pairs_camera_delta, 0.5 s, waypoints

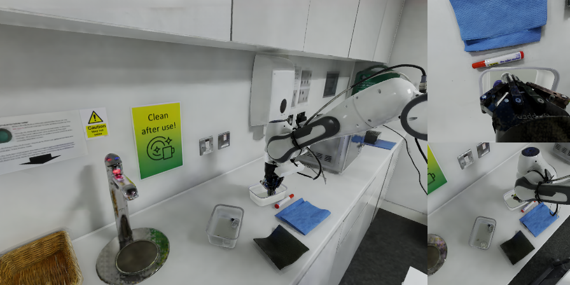R 261 238 942, 2 95 31, -88 16 -44, 6. Camera 555, 1 -94 -33

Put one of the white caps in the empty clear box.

position x=+1 y=+3 z=+2 rotation rx=+0.8 ry=-0.9 rz=+1.1 grip=+14
